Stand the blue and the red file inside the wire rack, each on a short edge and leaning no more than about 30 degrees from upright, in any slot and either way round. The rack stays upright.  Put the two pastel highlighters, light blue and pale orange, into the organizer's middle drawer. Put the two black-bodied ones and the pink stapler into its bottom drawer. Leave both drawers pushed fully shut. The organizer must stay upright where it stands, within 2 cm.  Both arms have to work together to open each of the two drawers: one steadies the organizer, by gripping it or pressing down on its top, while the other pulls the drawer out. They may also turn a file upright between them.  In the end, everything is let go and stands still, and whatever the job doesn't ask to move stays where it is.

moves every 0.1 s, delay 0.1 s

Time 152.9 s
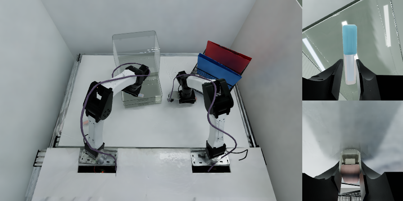C561 R566741381515599502491499600026 L473723385467591525528484595021

L500497500
L500497500
L500497500
L500497500
L500497500
L500497500
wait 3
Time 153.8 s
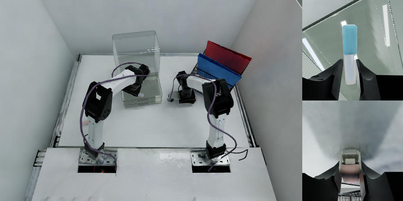C561 R566741381515599502491499600026 L473722385467591526528483594021

hold
L500500500500499500515
L500499500500499500515
L500493500500499500513
L501486500
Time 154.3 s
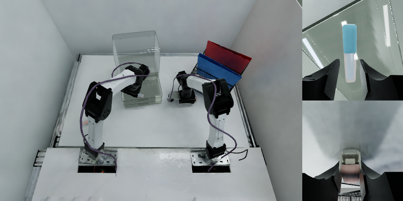C561 R566741381515599502491499600026 L473722385467591525528484595034

L503472501
L506460503
L502454498500503499500
L497455490498506500500
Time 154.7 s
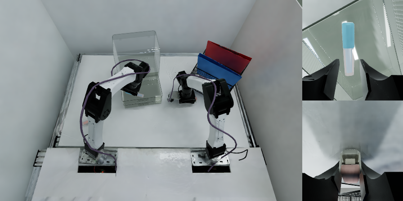C561 R566741381515599502491499600026 L474714386467591526528483594034

L485465477495512501500
L476474470492518502500
L480486476493515502500
L476496475491518502500
